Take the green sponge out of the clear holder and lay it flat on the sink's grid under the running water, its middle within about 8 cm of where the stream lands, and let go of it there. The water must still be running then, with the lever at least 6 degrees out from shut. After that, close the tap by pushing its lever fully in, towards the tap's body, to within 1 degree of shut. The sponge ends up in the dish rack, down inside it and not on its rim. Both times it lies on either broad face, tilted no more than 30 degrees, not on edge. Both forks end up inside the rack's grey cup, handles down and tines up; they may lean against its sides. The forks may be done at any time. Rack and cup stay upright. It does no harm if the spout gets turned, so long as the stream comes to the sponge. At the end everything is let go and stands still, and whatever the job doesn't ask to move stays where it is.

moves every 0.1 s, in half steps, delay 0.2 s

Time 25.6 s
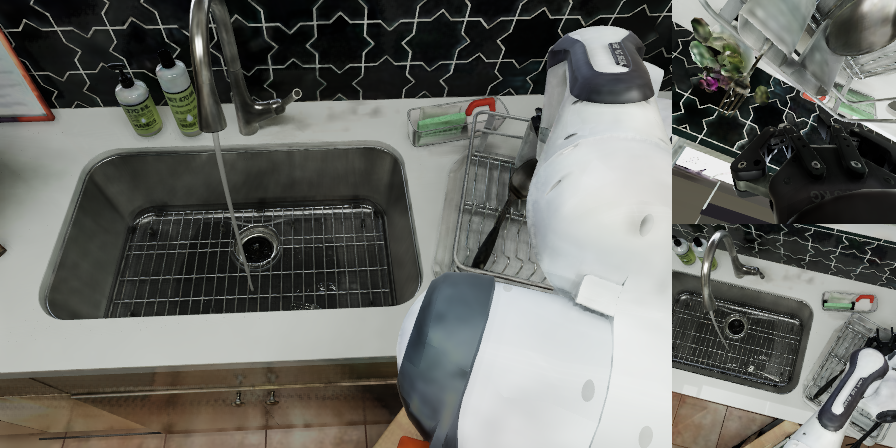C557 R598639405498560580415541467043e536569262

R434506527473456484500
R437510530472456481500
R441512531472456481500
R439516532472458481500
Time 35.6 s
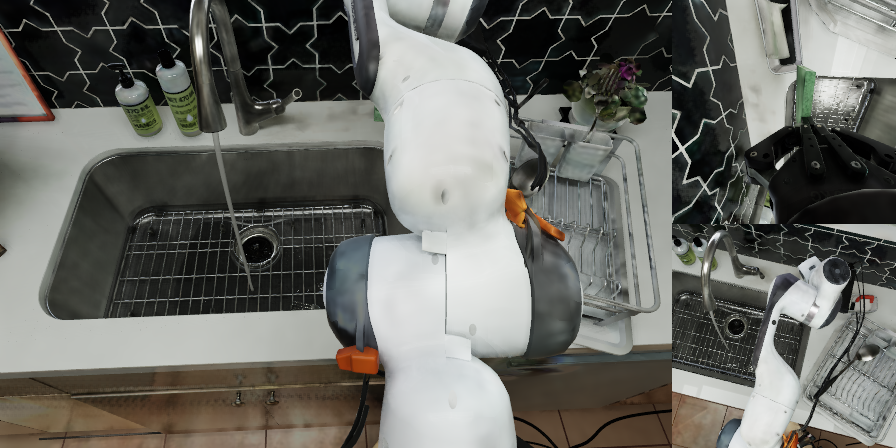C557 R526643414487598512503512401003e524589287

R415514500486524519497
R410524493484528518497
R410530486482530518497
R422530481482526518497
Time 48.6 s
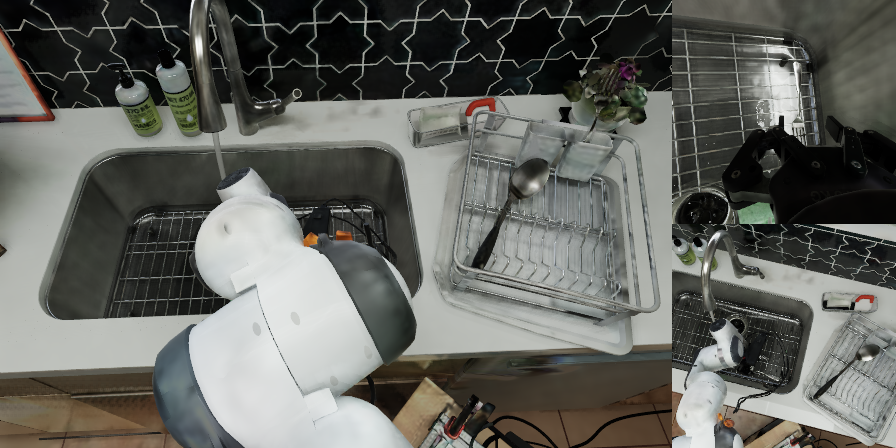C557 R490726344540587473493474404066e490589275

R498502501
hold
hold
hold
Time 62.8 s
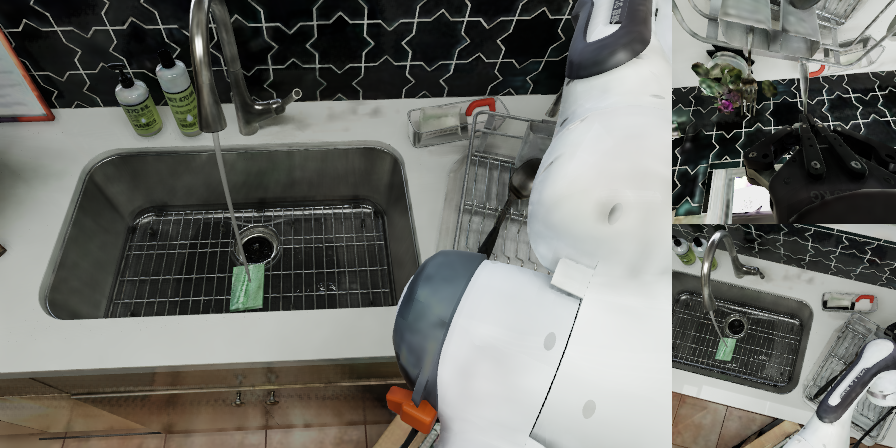C557 R605625408494568573400492499006e536572268

R498566493
R501552496
R505550497499502496495
R506544500
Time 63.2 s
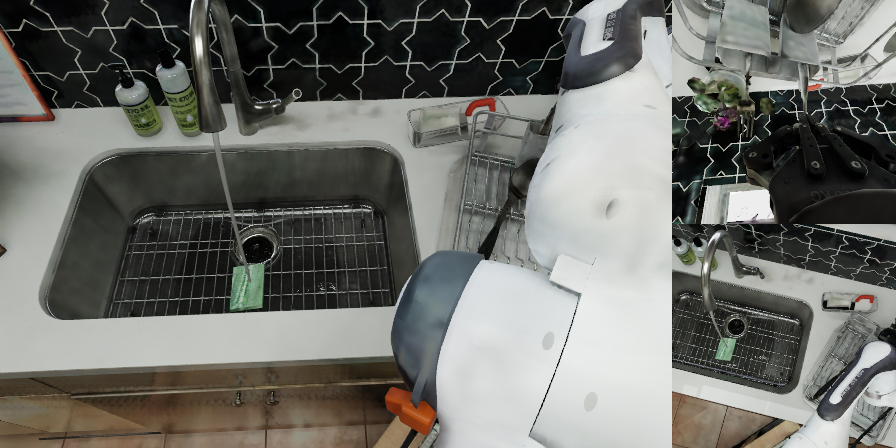C557 R604635406493569572400493497006e536572268

R508540500
R510530503
R510526503
R511524505
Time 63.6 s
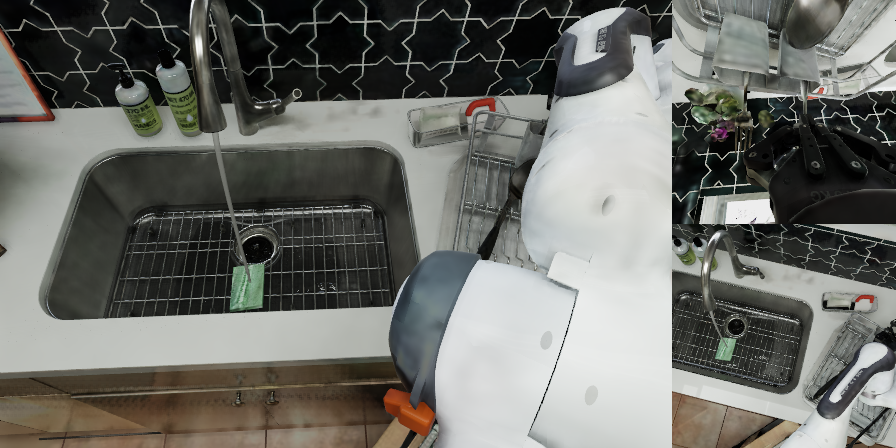C557 R603640404493570571400493497006e536572268

R511524505501504498495
R511524505
R513524506
R513524506
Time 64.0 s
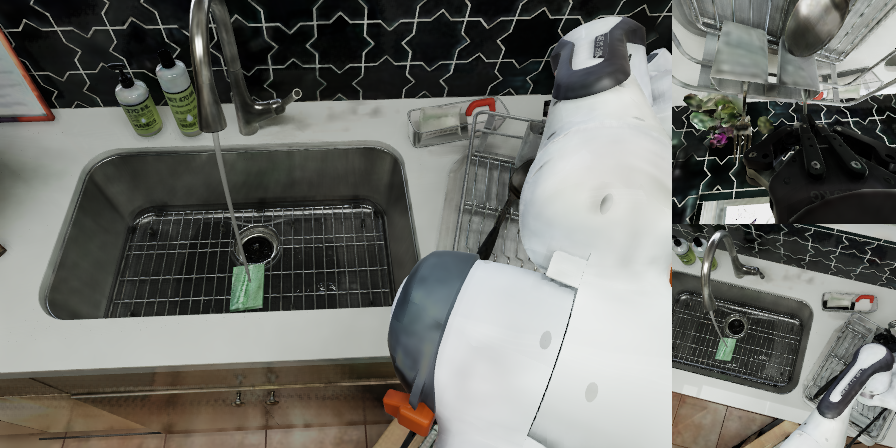C557 R602643404493570571400493497006e536573268

R515522506
R514516508
R516510511
R516508511
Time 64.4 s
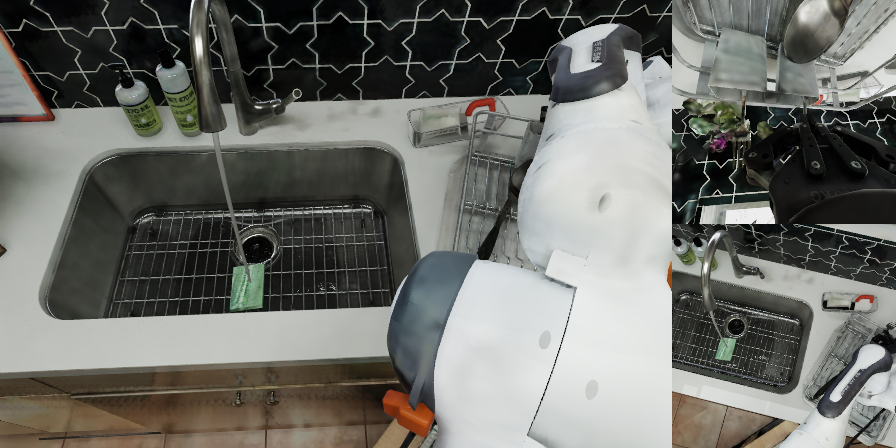C557 R602645403493570571400493498006e536573268

R516506511
R516506511
R514506510
R512504510
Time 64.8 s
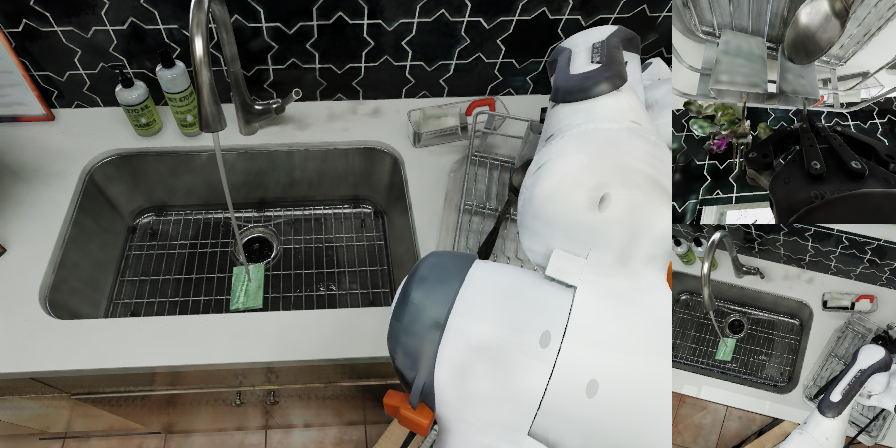C557 R603646403494570571400494498006e536573268

R507500510
R505496510
R502496507
R501496504
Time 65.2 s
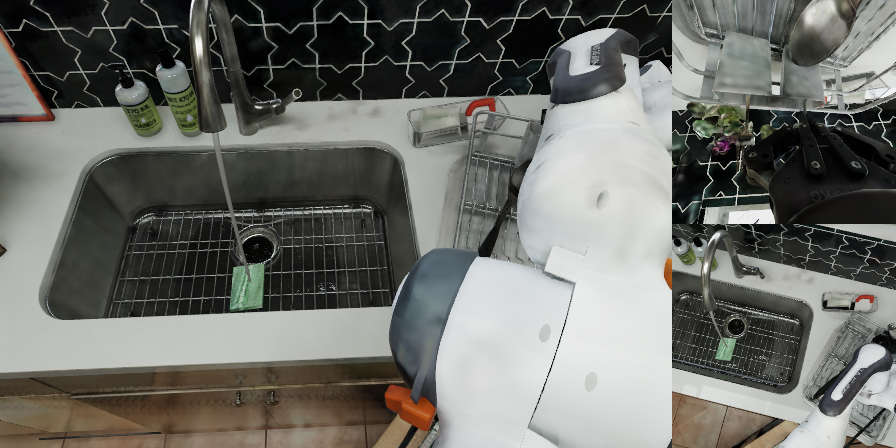C557 R604647404495570571400494499006e536573269

hold
hold
hold
hold
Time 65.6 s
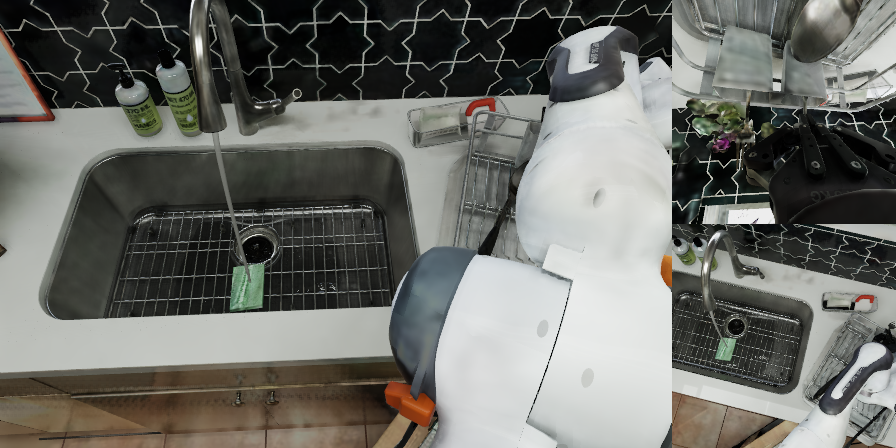C557 R604646405496570571400495499006e536574270

R499502498498500501537
R499502498498500501537
R499500498498500501535
R499502498498500501525
R499502498498500501515
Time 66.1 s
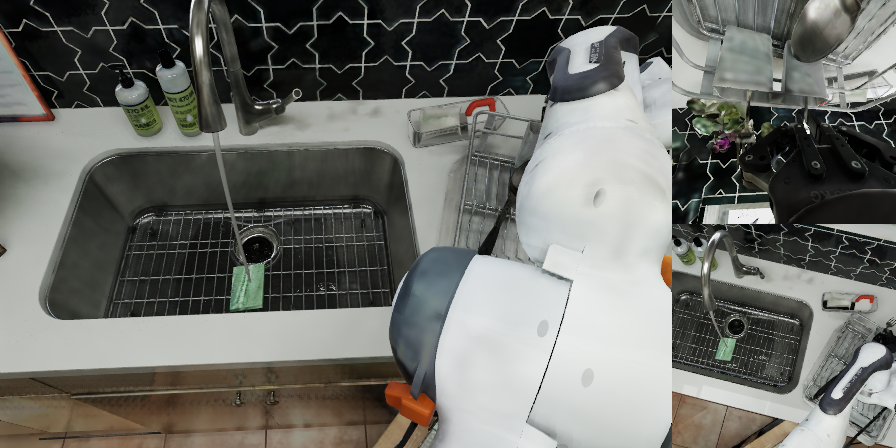C557 R604646405496570571400495499027e536574270

R499502498498500501505
hold
hold
hold
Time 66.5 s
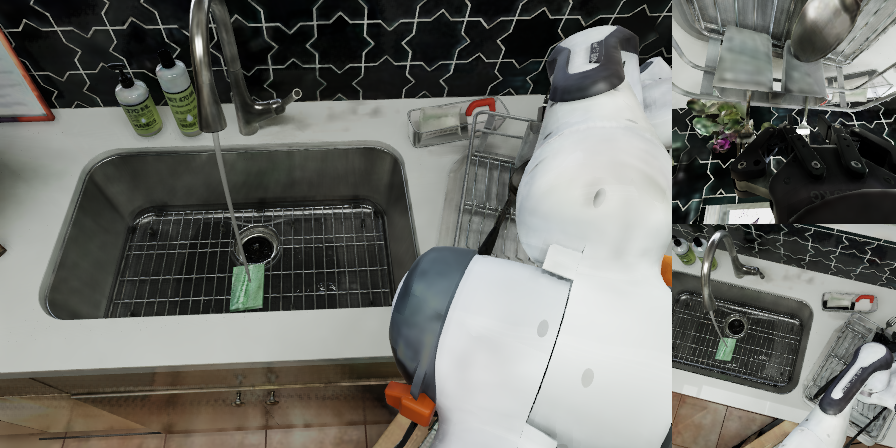C557 R604646405496570571400494499042e536574270

hold
hold
hold
hold
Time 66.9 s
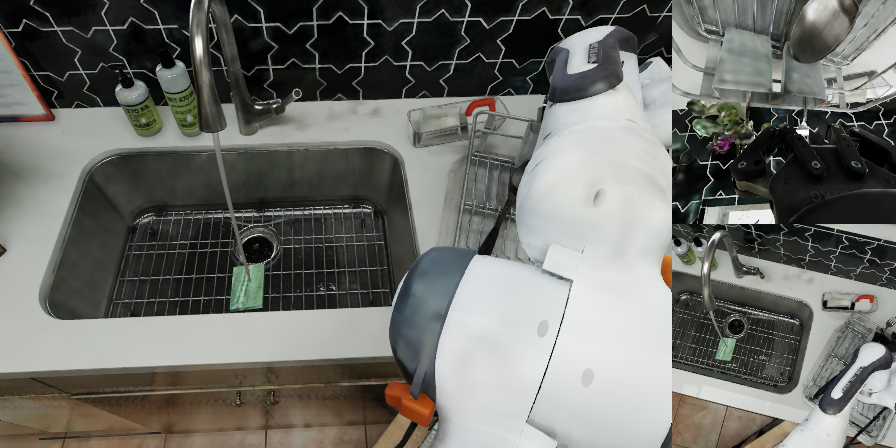C557 R604647404495570571400494499042e536574270

R497492476
R493484454
R466476438498496499500
R436470425498492501500
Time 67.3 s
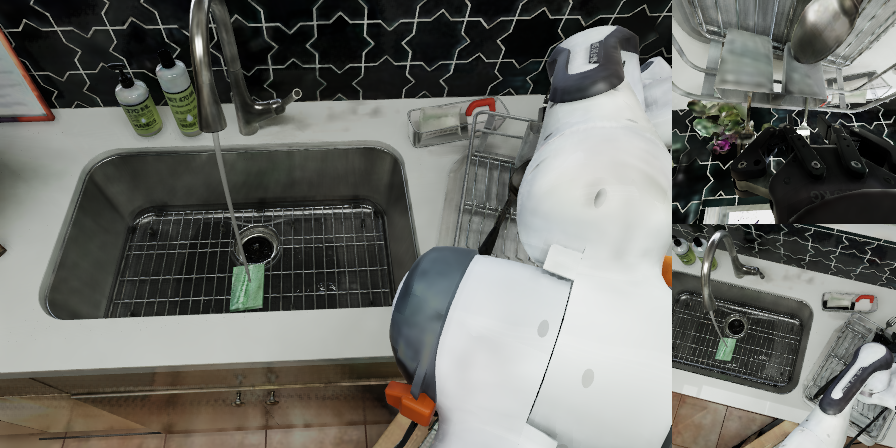C557 R605646403496571570400495499042e536573268

R425470428498490501500
R407476446497488503500
R397486461496486501500
R389492474494484500500
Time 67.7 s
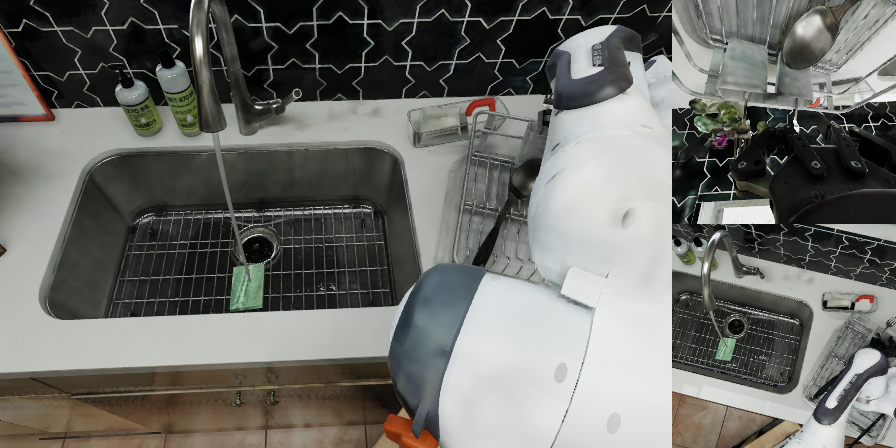C557 R599642397493572569400496495042e535569262

R410498480496488501500
R413500491496488501500
R411504497496488501500
R401504504496486499500
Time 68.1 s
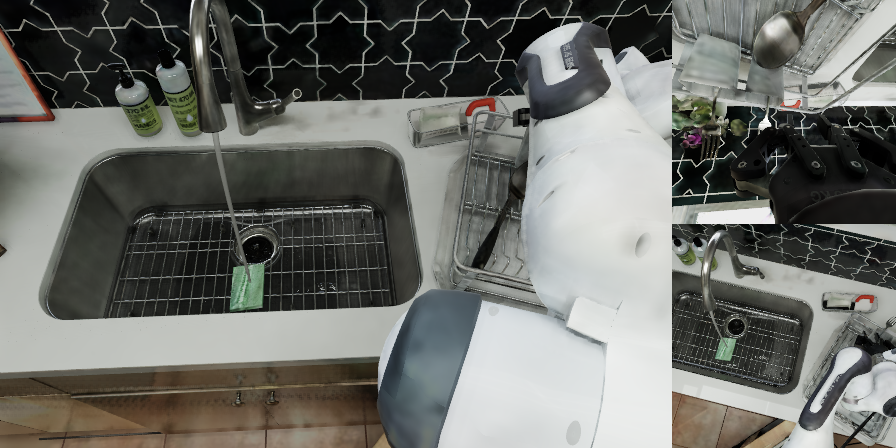C557 R586641397489575565401496488042e532567258

R418504501498488499500
R418504509498488499500
R421506514498488499500
R412510524498488499500
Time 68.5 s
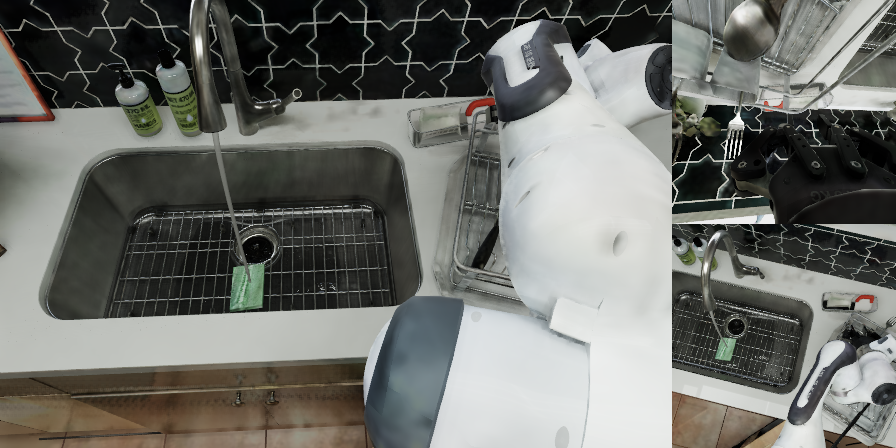C557 R574642400486577563402496482042e531566258

R429508521498490499500
R431510530499490498500
R432514541499490498500
R425516549499490498500
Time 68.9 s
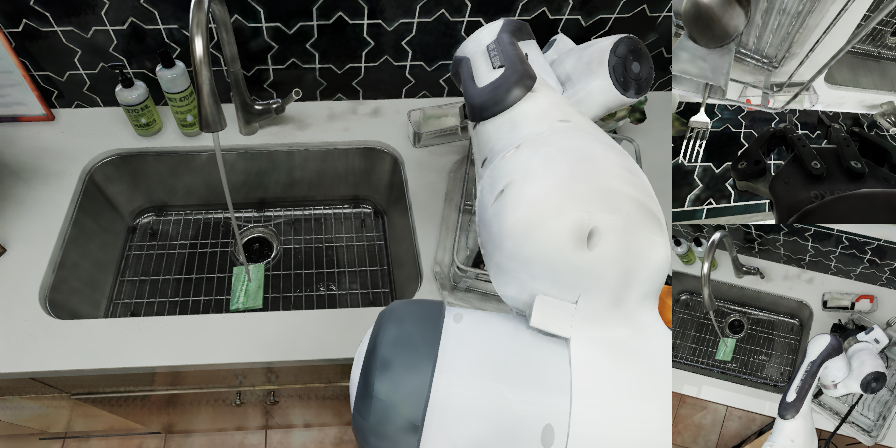C557 R563643403482578560403496477042e529567259

R440514543499492498500
R437516546499492498500
R434516547499490496500
R424516553499488496500
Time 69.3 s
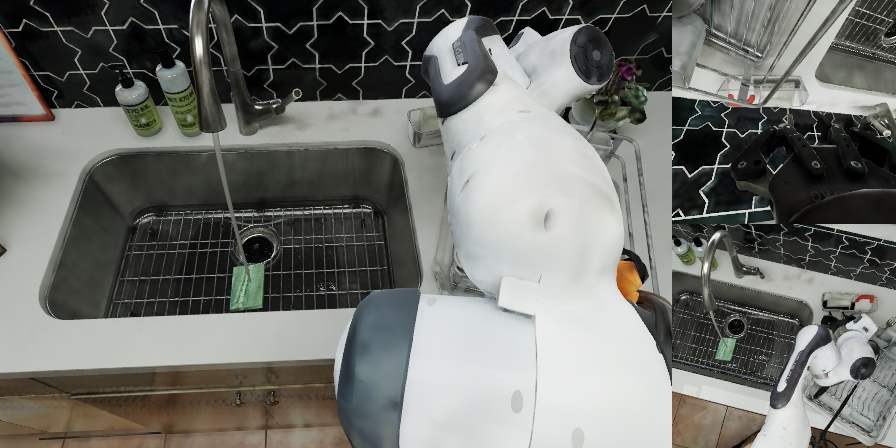C557 R554646408480578559404496472042e526569263

R439512545499492498500
R437512546499492498500
R434512549499490498500
R424514553499490498500
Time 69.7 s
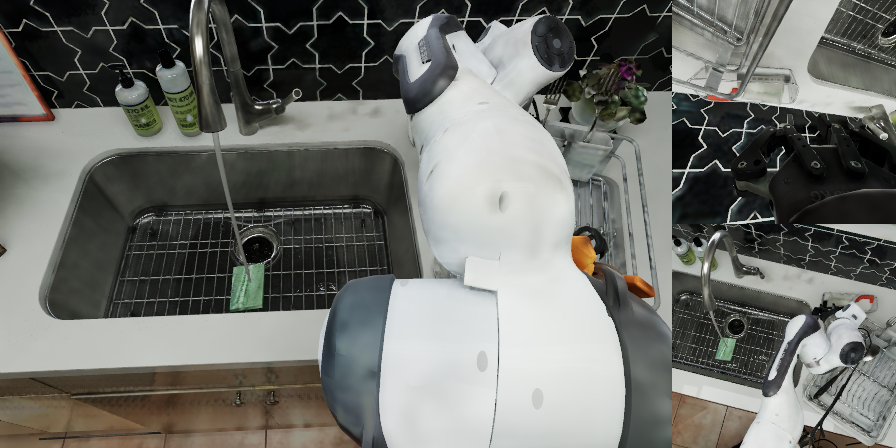C557 R544648414479579557405498468042e524572268

R437510544501492498500
R433512545501492498500
R428512546499492498500
R419510549499490498500
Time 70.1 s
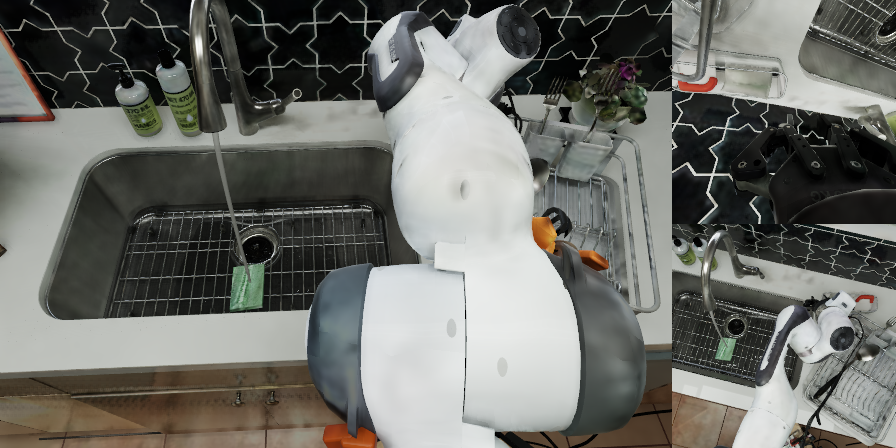C557 R534650420477580555407498464042e521575273

R436506542501492498500
R431508542501492498500
R428510541501492498500
R416510544501492498500
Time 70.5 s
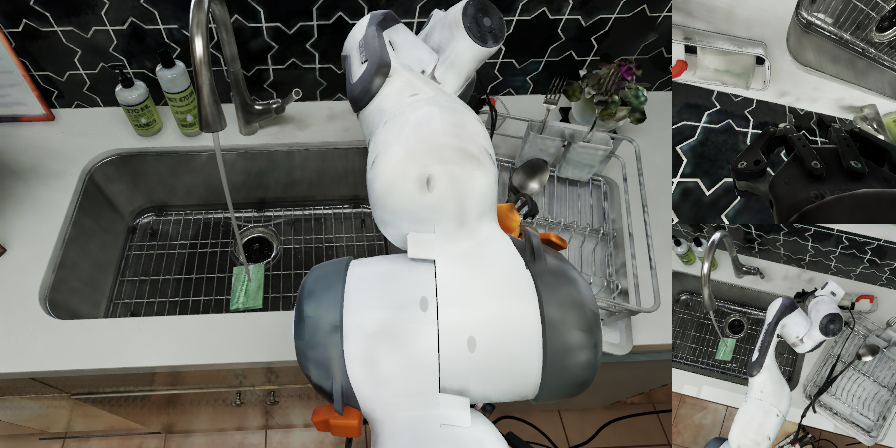C557 R524652426476581553408499460042e518579277

R431506536501494498500
R425508534501494498500
R422508533500494500500
R410508536502494501500
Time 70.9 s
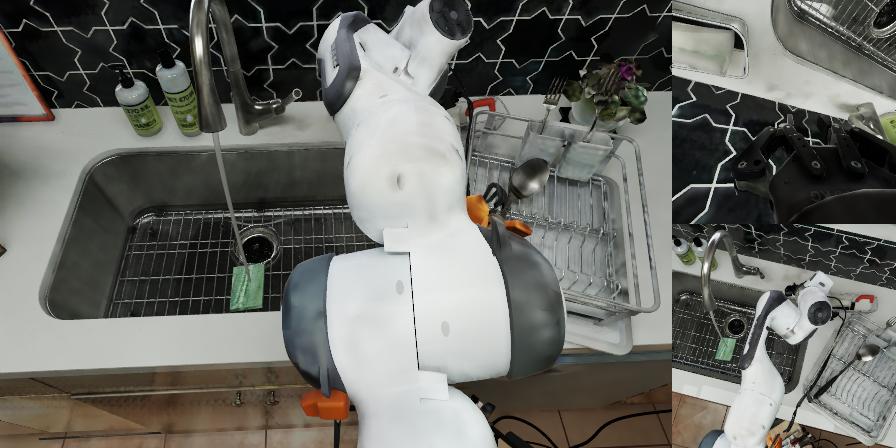C557 R514655430475582552410500457042e515583281

R429504529
R424504524502496501500
R418502516502496499500
R428498512
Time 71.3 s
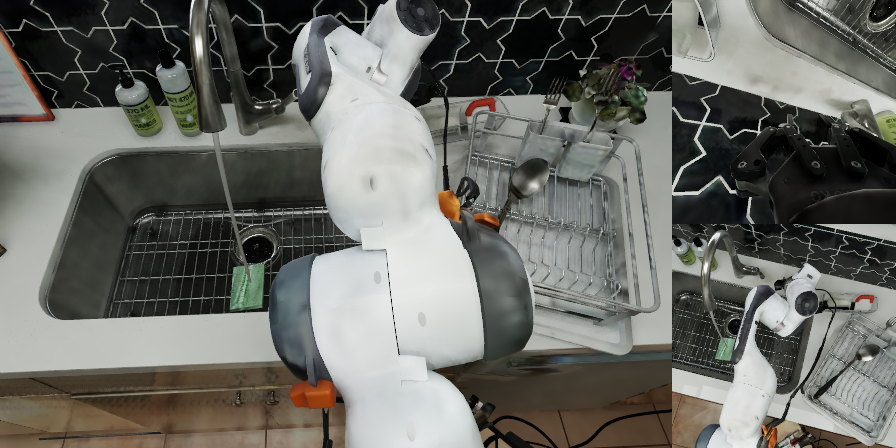C557 R503657433474582550411499455042e512587283

R427496501
R431494494
R441490489
R448488485
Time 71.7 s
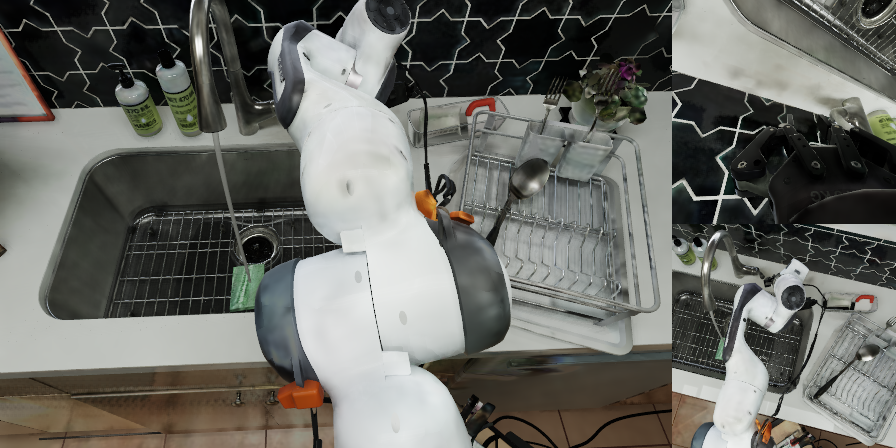C557 R492658433473583549412499453042e509588284

R454486480
R457486475
R459486469
R454486464
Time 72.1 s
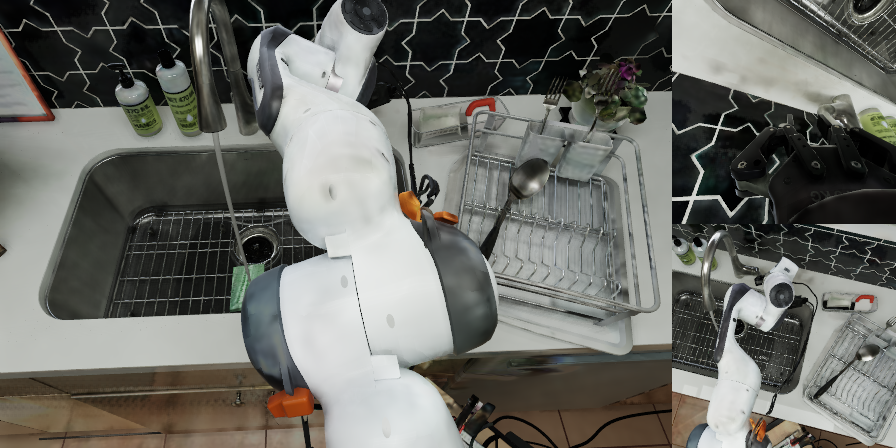C557 R485657432474583549412500453042e506588283

R458490467
R463490468
R473490471
R468490468
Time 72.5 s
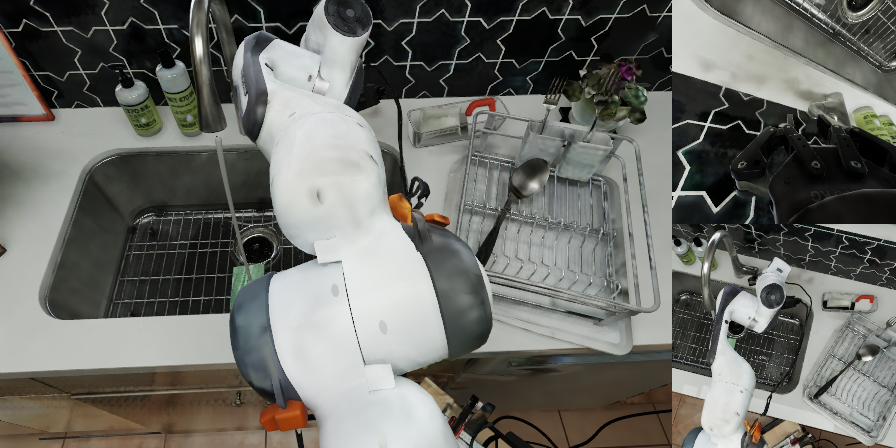C557 R481656430475583550411501454042e505587281

R469490470
R470490473
R489486480
R504484485
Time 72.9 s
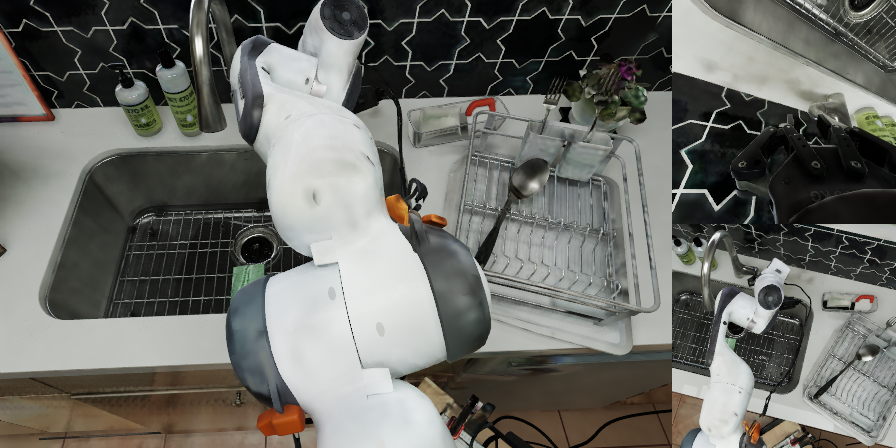C557 R481656430476583551411501454042e505586281

R506484487
R517478486
R521474485501496504500
R522472483501494504500
R518472482501494504500
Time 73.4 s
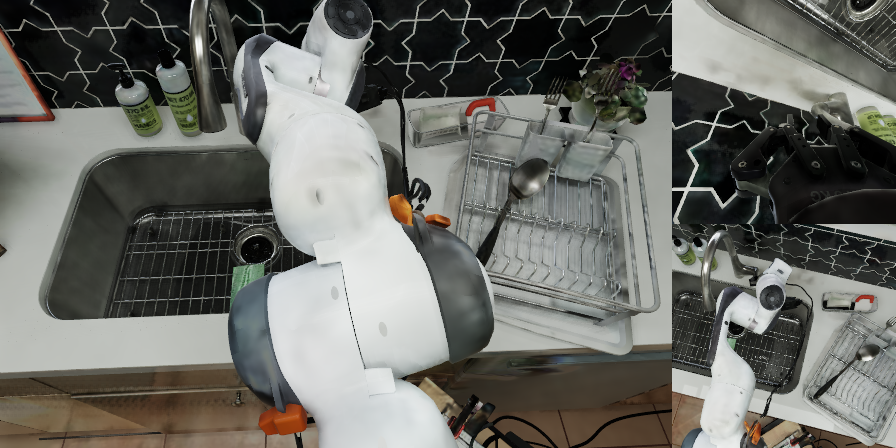C557 R484655430476583551410501456042e505586281

R511474482501492504500
R508476481501492502500
R505478483501492502500
R503478482501492502500
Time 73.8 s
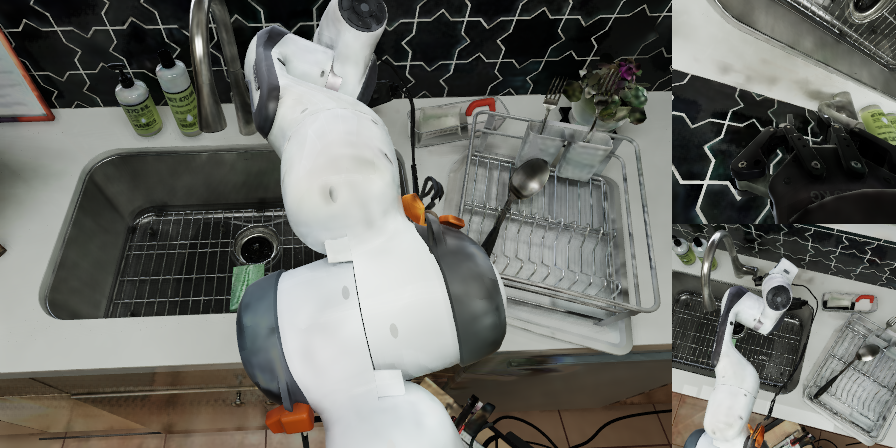C557 R488653430476583551410501456042e507585280

R503480482501494502500
R499482483501494502500
R497486482501494502500
R494488484501492502500
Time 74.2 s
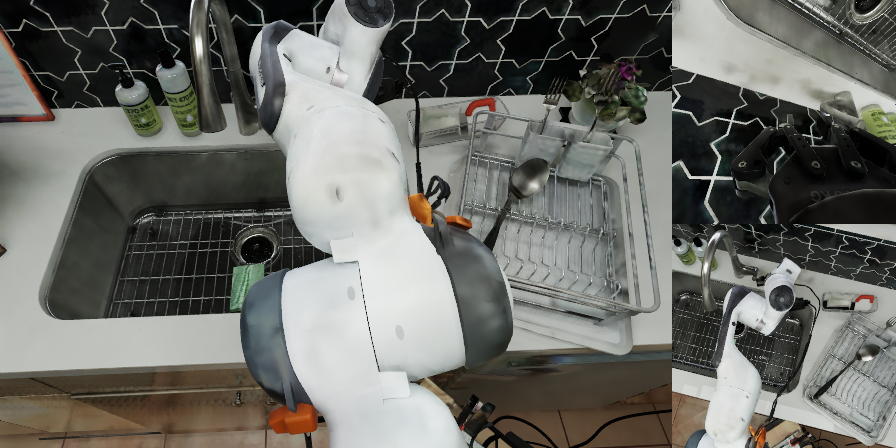C557 R490652430476583551410501456042e508584280

R492490483501492502500
R492490483501492502500
R492490483501494502500
R492490483501494504500
